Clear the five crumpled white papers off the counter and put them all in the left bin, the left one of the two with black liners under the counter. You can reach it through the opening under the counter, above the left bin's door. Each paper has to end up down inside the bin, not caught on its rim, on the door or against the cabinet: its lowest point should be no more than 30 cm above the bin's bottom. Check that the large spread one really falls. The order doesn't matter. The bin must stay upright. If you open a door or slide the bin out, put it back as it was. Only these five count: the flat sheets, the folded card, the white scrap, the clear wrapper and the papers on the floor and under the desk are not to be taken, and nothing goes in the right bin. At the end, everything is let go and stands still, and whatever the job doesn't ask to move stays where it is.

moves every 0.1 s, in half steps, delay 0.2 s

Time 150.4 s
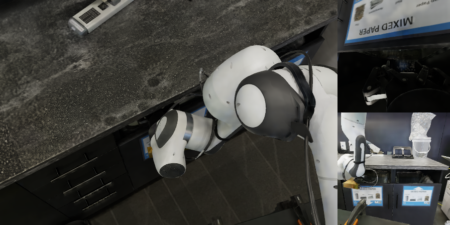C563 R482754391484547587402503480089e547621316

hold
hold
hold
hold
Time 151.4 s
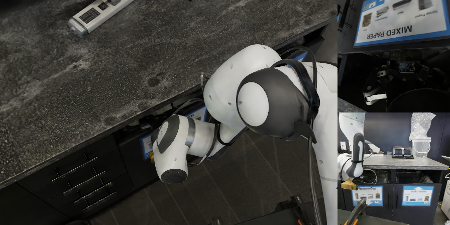C563 R485754385486549586402505482089e547617315

R553462442492504497500
R554452441492504497500
R545454449492502497500
R548440446487502498500e556424482
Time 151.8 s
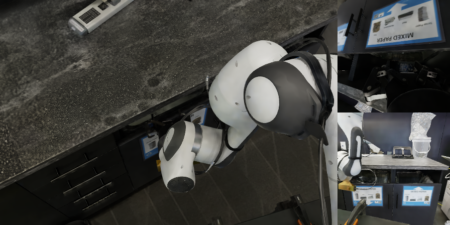C563 R492751377489552585402506484089e549610314

R550428442485502498500e568412474
R554416441480500499500
R559408440478498496500
R559396442476496494500
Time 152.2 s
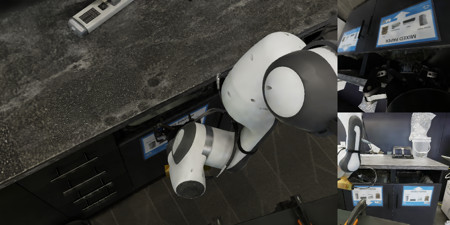C563 R500744369492557582401506486089e554599311

R554388444475494493500
R534412459482492495500
R516438475490492495500e534440454
R499466487496492496500e524474479
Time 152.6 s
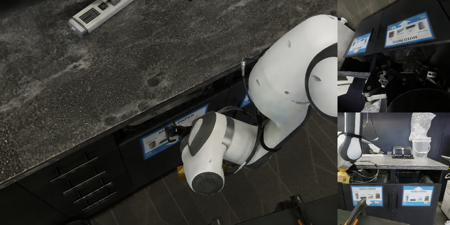C563 R510733361494566575401505488089e562585303

R491488492497492497500
R485498498497492497500
R484498503497494497500
R486498505499494499500
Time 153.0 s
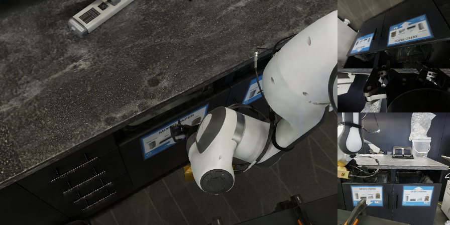C563 R513727359494568573401506487089e564578298

R488502505
R491504505
R494506505
R494506505
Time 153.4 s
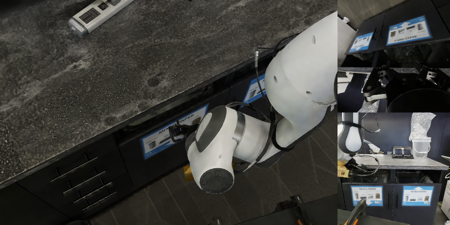C563 R512726359493568573401507484089e566577298

R496506504
R497504503
hold
hold
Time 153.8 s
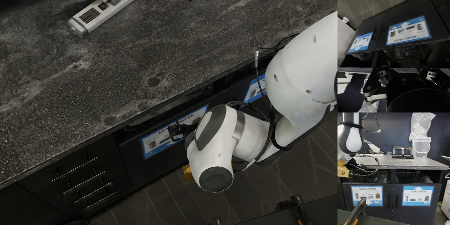C563 R511727359493568573402507484089e566578298

hold
hold
hold
hold
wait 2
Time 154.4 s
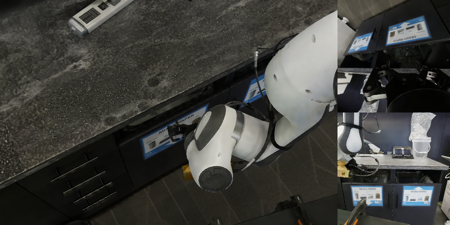C563 R511727359493568573402506484089e566579299

hold
hold
hold
hold
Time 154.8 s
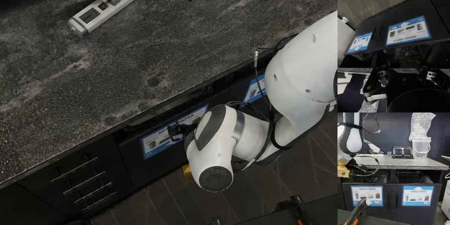C563 R511727359492568573402507484089e566579299

hold
hold
hold
hold
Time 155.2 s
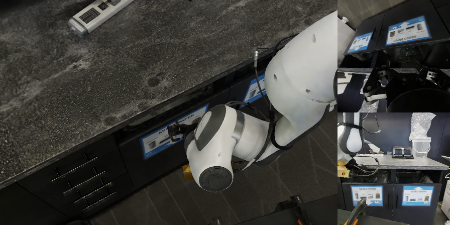C563 R511727359492568573402507484089e566579299

done
